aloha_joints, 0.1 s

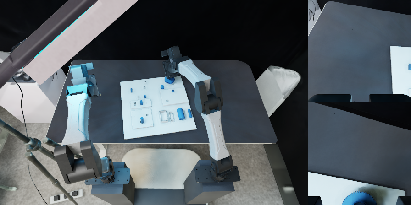R joints 18 139 121 -35 0 0, 552 -67 53, 57 19 -80, 31 -95 -1, 30. L joints 12 73 65 -36 0 0, 329 317 197, 70 15 -70, 21 -98 0, 0. Camera -194 41 917, 55 -1 -84, -2 -100 0
[0.207, 1.274, 1.128, -0.633, 0.001, -0.008, 0.00, 0.315, 2.430, 2.104, -0.606, -0.007, 0.004, 0.40]

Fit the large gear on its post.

[0.207, 1.274, 1.128, -0.633, 0.001, -0.008, 0.00, 0.329, 2.378, 2.108, -0.625, -0.012, 0.001, 0.00]
